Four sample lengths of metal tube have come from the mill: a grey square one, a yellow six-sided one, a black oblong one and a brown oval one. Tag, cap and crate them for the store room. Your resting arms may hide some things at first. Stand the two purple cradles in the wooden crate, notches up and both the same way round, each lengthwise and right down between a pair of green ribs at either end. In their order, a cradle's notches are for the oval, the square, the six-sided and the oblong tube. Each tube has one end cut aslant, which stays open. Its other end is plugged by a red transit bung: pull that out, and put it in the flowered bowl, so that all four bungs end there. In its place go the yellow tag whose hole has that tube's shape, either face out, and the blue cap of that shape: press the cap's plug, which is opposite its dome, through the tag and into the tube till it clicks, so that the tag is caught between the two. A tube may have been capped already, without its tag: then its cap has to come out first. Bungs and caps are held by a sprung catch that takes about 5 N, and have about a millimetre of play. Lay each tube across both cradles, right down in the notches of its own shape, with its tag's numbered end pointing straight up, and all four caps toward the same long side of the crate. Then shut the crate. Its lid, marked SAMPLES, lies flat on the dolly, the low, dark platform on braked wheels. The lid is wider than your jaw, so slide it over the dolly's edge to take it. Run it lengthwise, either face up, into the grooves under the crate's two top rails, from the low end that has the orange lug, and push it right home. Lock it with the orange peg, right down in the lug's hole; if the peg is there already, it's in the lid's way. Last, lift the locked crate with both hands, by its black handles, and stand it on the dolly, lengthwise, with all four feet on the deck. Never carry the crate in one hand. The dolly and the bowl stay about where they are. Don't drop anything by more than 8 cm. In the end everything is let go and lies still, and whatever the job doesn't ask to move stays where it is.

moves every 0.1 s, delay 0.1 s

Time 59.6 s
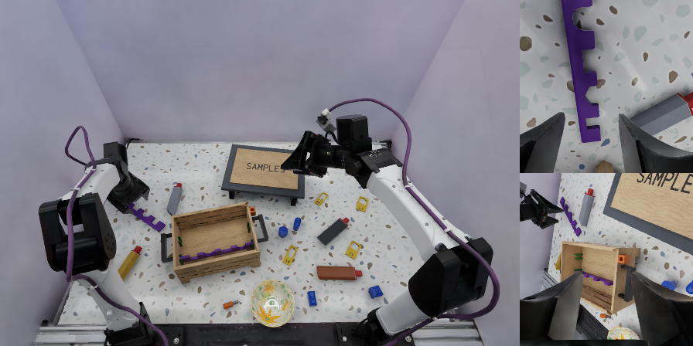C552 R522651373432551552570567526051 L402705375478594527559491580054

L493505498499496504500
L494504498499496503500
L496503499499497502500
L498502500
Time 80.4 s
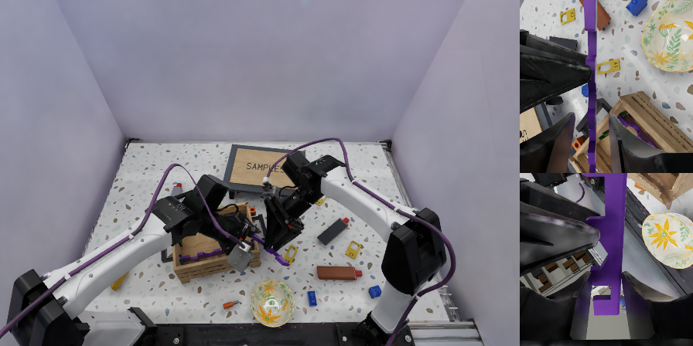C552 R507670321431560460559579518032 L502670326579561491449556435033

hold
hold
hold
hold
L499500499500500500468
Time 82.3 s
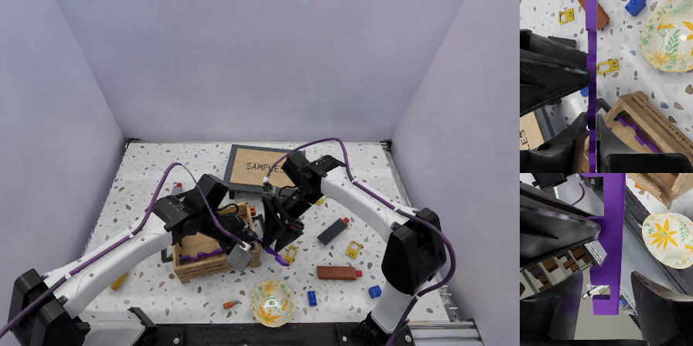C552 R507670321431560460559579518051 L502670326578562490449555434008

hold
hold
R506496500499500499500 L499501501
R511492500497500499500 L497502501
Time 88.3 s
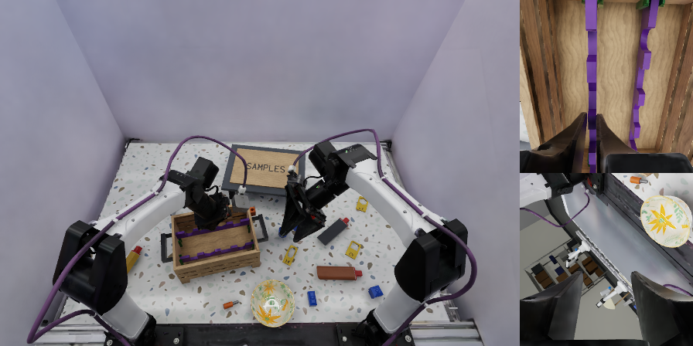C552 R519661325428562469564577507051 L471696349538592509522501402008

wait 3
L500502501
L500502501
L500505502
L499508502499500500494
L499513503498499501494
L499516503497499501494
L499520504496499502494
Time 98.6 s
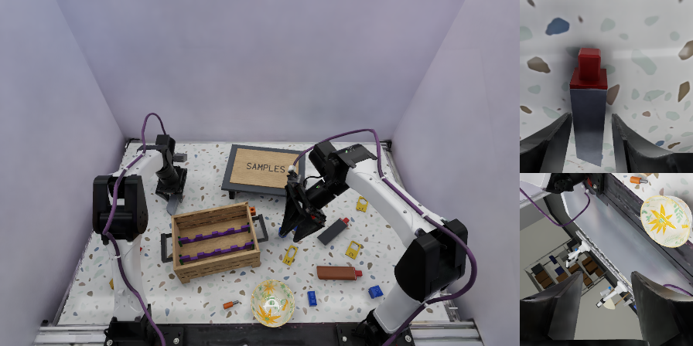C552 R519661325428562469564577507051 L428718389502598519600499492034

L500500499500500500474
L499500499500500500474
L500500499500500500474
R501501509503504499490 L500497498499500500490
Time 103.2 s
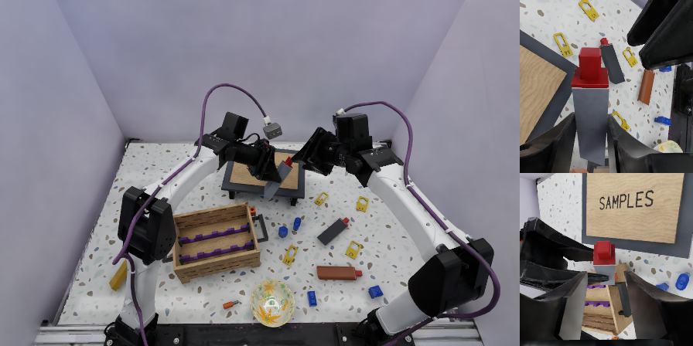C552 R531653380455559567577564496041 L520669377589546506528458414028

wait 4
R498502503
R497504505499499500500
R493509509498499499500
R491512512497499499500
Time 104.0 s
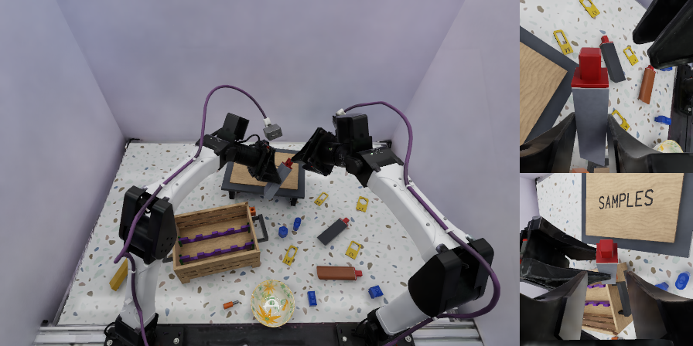C552 R531653380455559567577564496041 L520670377588547505528457414028

R490513513497499499500
R492512512497499499500
R494508511
R494506511
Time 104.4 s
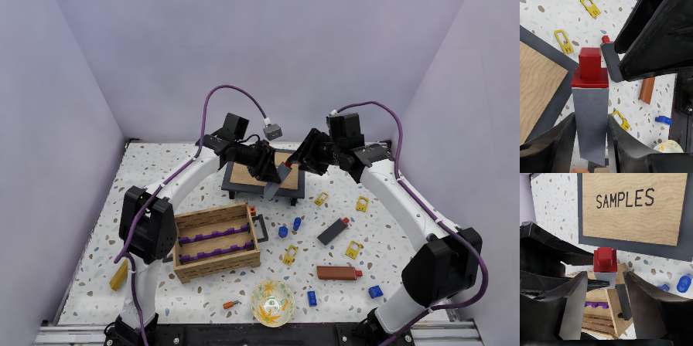C552 R528657383455562564578563495041 L520670377588547506529457414028

R494506510499499500500
R494506509
R494505510
R494505509499499500500
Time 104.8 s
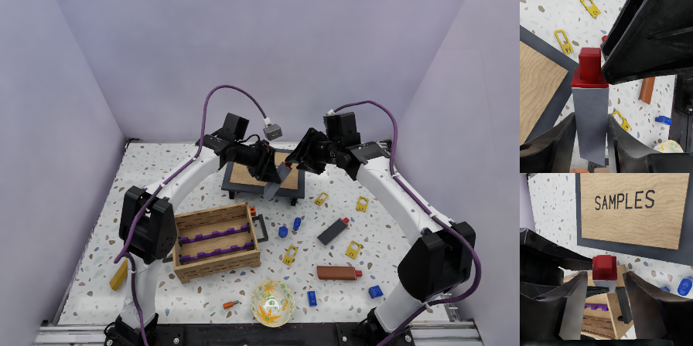C552 R527659384455563563578562494041 L520670377588547506529457414028

R495503508
R496501508
R497502505
R498501504
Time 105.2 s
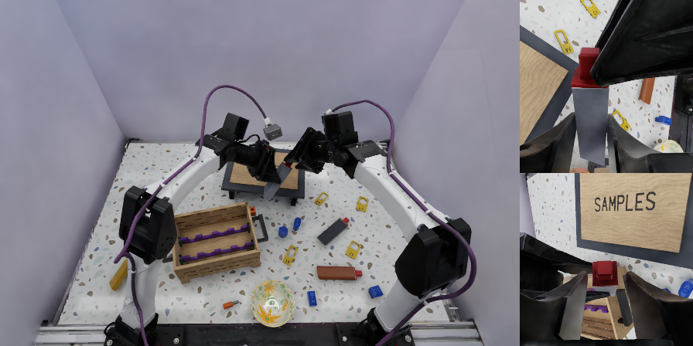C552 R526660386455563563578562494041 L520670377588547506529457414028

R498502504
R498502504
R498502503
R498502501
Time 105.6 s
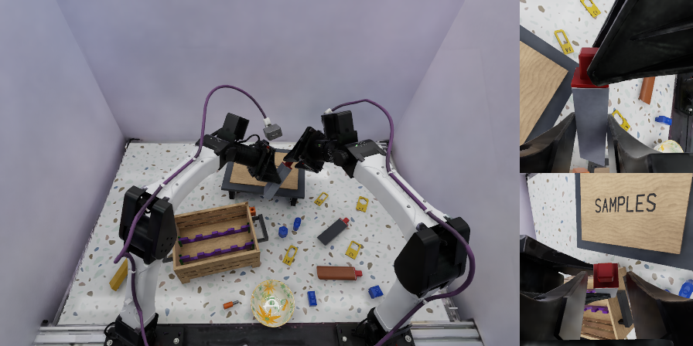C552 R526660386455563563578562494041 L520670377588547506529457414028

R499500500
hold
hold
R499499500500500500460
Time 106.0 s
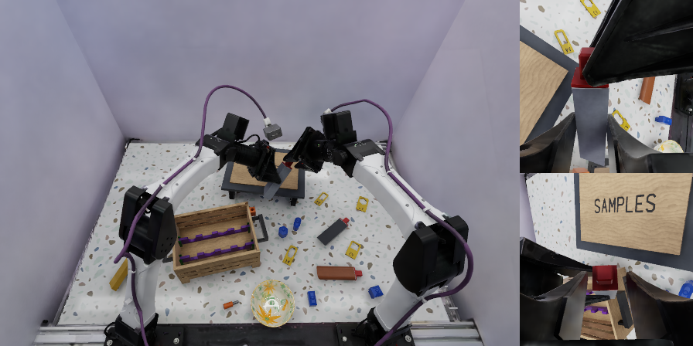C552 R526660387455563563578562494041 L520670377588547506529457414028

R499499500500500500460
R499500500500500500474
R500501500500500500486
R500501500500500500486
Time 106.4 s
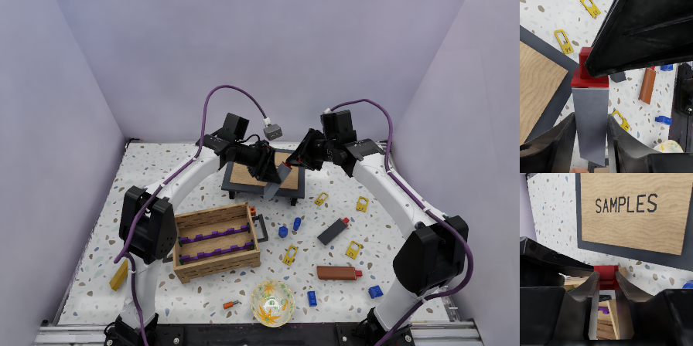C552 R526660387454563563578562494015 L520670377588547506529457414028

R500501500500500500486
R502497502501501500490 L499501499499500500490
R504494505503501500490 L499504498498499501490
R505492507503502500490 L498505497497499502490
R506490509504502500490 L498507496497499502490
R507488510505502500490 L497508497496499502490
R508486511506503500490 L496509496495499503490
R508484512507503500490 L496511495495499503490
R507483512507502500490 L496511494494499503490
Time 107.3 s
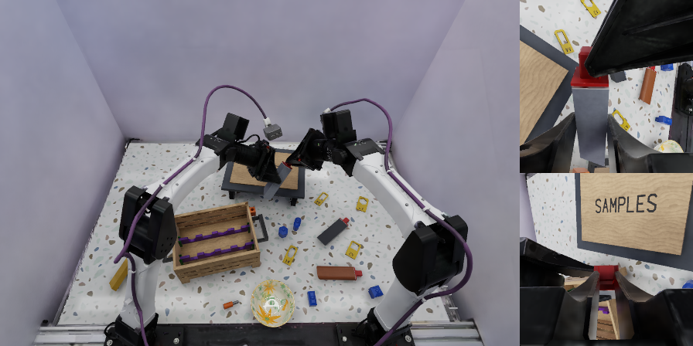C552 R526660387455564562578562494015 L520670377588547506529457414028

R507482512507502500490 L496512494494499503490
R508481513507503501490 L496512494494499504490
R508482513508503501490 L496512493494499504490
R508482513508503501490 L496512493494499504490
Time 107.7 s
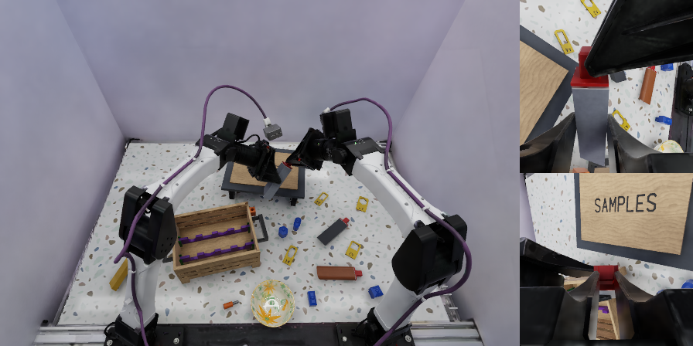C552 R526660387455564562579562494015 L520670377588547506529457414028

R508482513508503501490 L496512494494499504490
R508482513508503501490 L495512494494499503490
R508481513508503501490 L496512495494499503490
R507481513508503501490 L496511495495499503490
R506482512508503501490 L498509495496500502490
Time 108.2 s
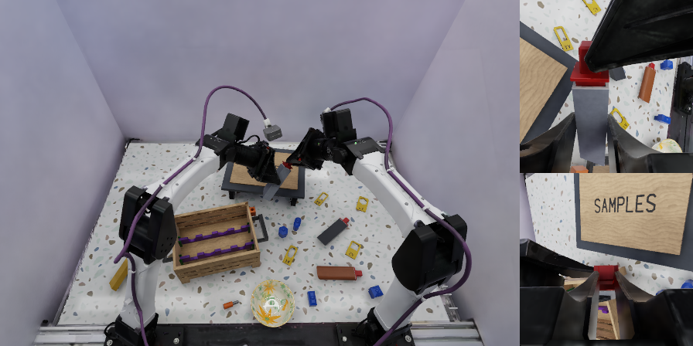C552 R527659388455563563578562494015 L519671376587549505530455416028

R501491504504501500490 L501504500
R498504494 L503498504502500498490
R497507490496498499490 L504496506503501497490
R497507490496498499490 L504496505503501497490
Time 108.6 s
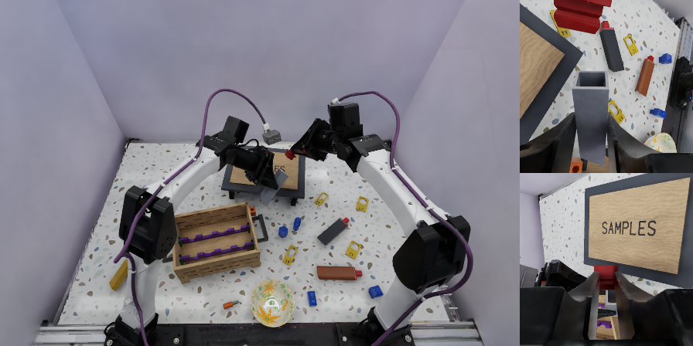C552 R529653393457557570577564496015 L518674374585552503532452418028

R497507490496498499490 L504497505503501498490
R498507491496498499490 L504497504503501498490
R499506493497499499490 L503498503
R501506495 L502499502
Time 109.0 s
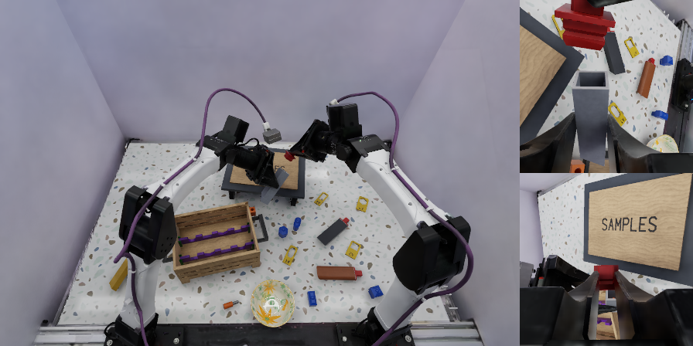C552 R528654391456558569578563496015 L518673375586551504531453417028

R500505497
R500505499
R500503500
R500502501
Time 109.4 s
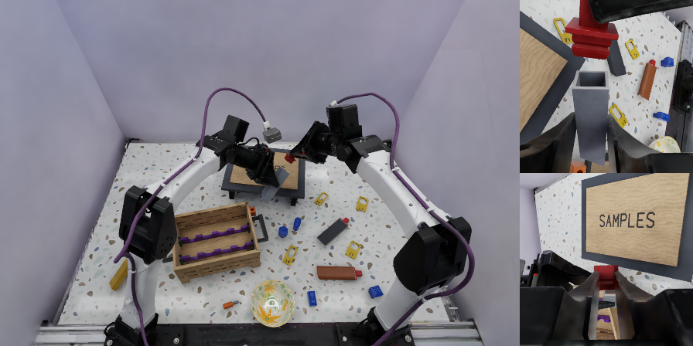C552 R529655390457559568578563495015 L519673376586550505531454417028

hold
hold
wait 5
R497505494497499500490 L493495500502503498490
R495510488494499499490 L485491499504506496490
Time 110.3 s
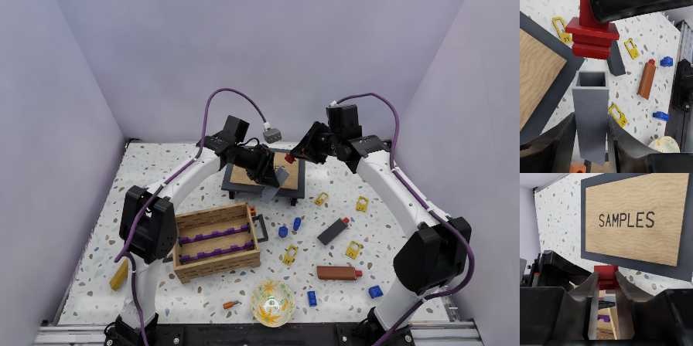C552 R529655390457559568578562495015 L519673375586550504531454417028

R491522468485499496490 L470479496509512491490
R487531449477498494490 L455469494513516487490
R485539426470498490490 L439453498520514483490
R487541409466498486490 L430437499527512480490
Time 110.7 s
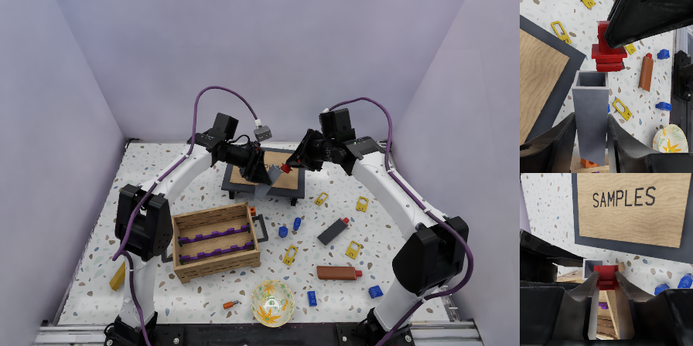C552 R525660383456568559580559492015 L511671377590543499520457412028

R492541396465497483490 L434435500525505483490
R498534394467497481490 L443442498520500488490
R504526403474497480490 L478459503521501491490
R506520410479497481490 L509474510525504492490
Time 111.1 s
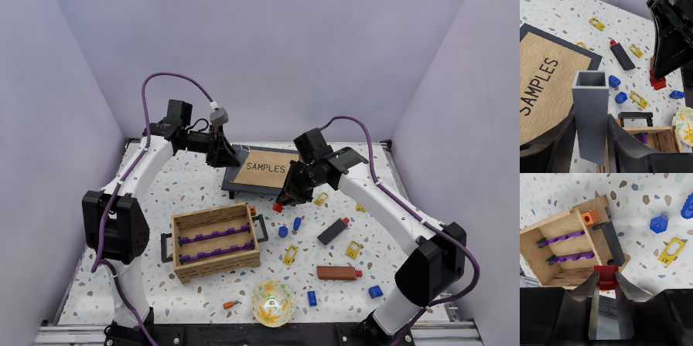C552 R518671353463588531589543485015 L489655383595529508515476404028

R501521422484497482490 L547486522523500493490
R496524431487498484490 L572490531520495493490
R495537435488499482490 L592495521514494491490
R497548434488500479490 L598503514509493490490
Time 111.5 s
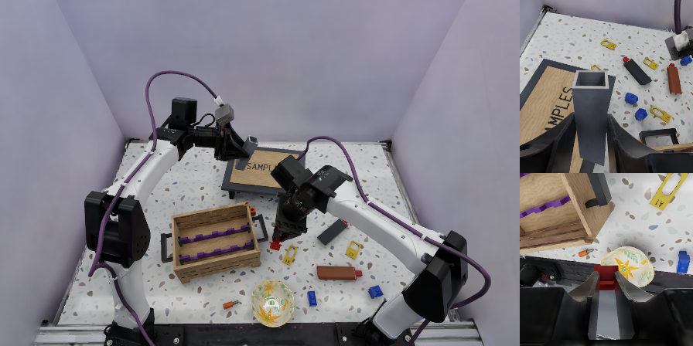C552 R514677329474596514596528490015 L501650388597520510511496401028

R492557444492498482490 L593514499502495489490
R484563455496497487490 L588518488499496489490
R489565469498497489490 L574520480497498492490
R495564476499497490490 L564520474497499494490
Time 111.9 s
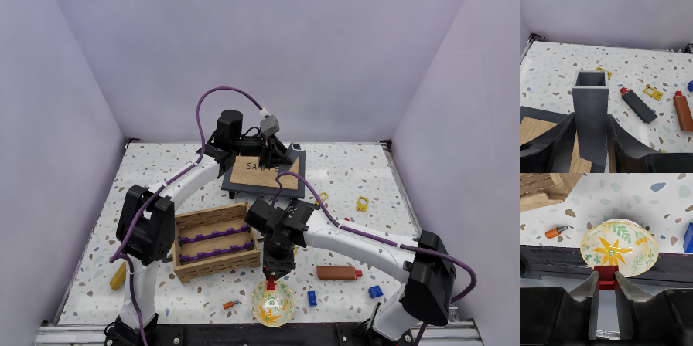C552 R510693308488599503599512498015 L531656384599512506506498400028

R505552487499500491490 L544518479497499497490
R510543493499502491490 L530517484497498499490
R511531498500503492490 L514512495498496500490
R511524500500503493490 L506509502498495500490
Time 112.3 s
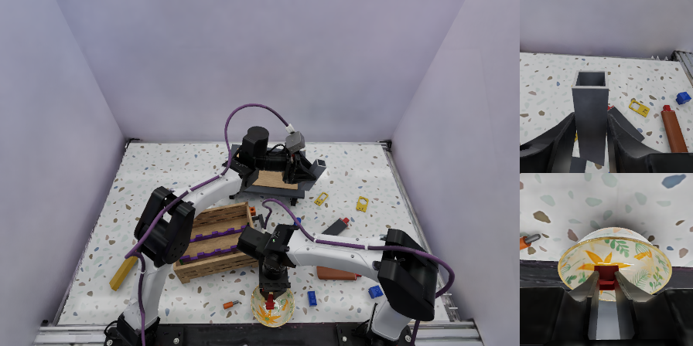C552 R511709302495600499600505502015 L546661375600509500500495400028

R509515501500503494490 L502507505499494500490
R508510501500503494490 L502506505499494500490
R508508501500503494490 L502507505498494501490
R509507501500503494490 L502508505498495501490
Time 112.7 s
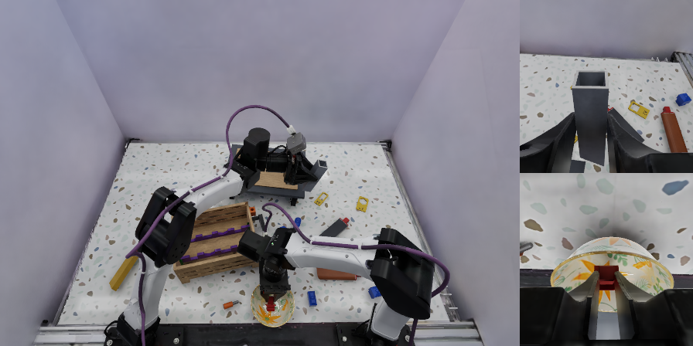C552 R511712302495600499600505502015 L547661375600508500501495400028

R509507500500503494490 L502506503499496501490
R509507500500503494490 L502505501499497500490
R509506500500503494490 L502503500
R508504499500502495490
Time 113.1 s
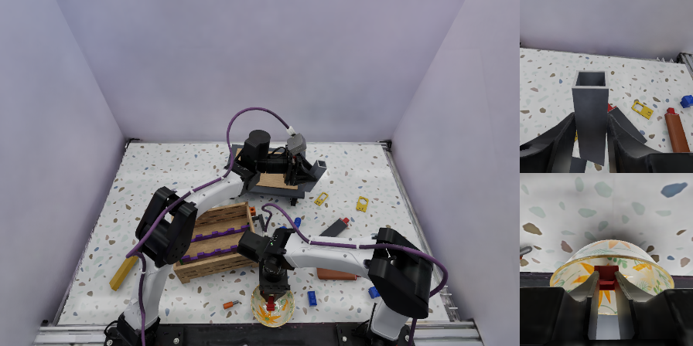C552 R512713302497600500600503501015 L547664376599510504505494400028

R506502499500501497490 L501496500
R504500499 L500497500
R503500499 L500497500
L500497500
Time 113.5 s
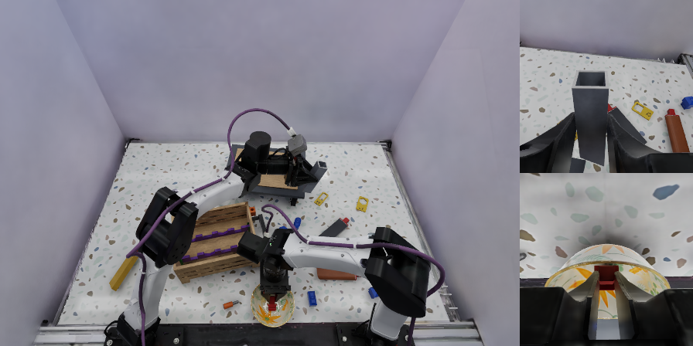C552 R513714303499600501600501499015 L547664376599509505506493400028

L500498500
L500498500
L500498500
L500498500
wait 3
L500498500
L500498500
L500498500
L500498500
hold
hold
R499499500500500500525
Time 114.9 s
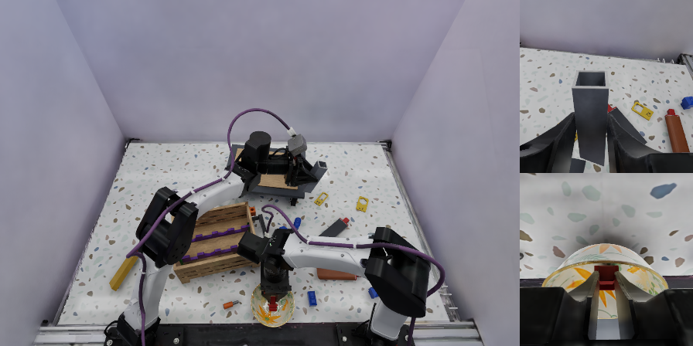C552 R513714302500600500600500499015 L547664376599509505505494400028

R499499500500500500525
R499499500500500500522
hold
hold
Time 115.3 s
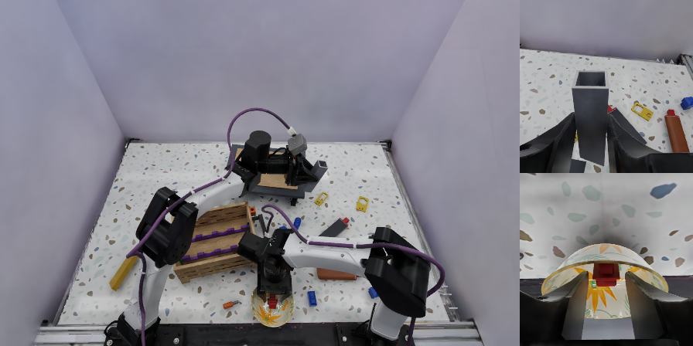C552 R513714302500600500600500499039 L547663376600509504505494400028

hold
hold
R503494500500501499500
R506490500499501498500
R519478504500504496500
